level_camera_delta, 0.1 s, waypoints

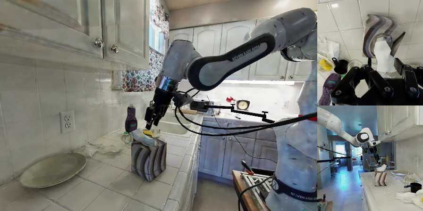R -22 171 531, -30 94 19, -49 2 -87, 53. Camera 383, 0 16 99, 100 -3 0

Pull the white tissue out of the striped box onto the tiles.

R486551500498498500531
